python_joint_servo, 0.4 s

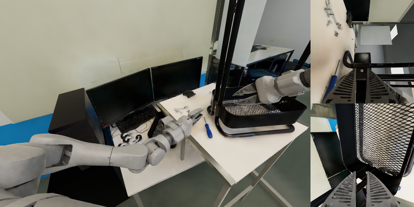R joints 101 -76 -165 -116 -161 1 -26, 614 -221 181, 57 44 -69, -71 -16 -69, 29. L joints 7 54 93 -123 -146 -37 -20, 584 -56 105, 79 -61 -3, 3 -2 100, 28. Base. Head 13 36. Camera 47 35 547, 79 22 -58, 20 -98 -9
right.servo_j([1.770, -1.327, -2.876, -2.029, -2.810, 0.024, -0.459])
right.gripper.move(0.029)
left.servo_j([0.129, 0.949, 1.616, -2.147, -2.555, -0.648, -0.349])
left.gripper.move(0.028)
base.move(0.000, 0.000, 0.000)
head.move(0.222, 0.632)

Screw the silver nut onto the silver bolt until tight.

right.servo_j([1.775, -1.328, -2.878, -2.029, -2.808, 0.024, -0.459])
right.gripper.move(0.030)
left.gripper.move(0.030)
head.move(0.224, 0.634)
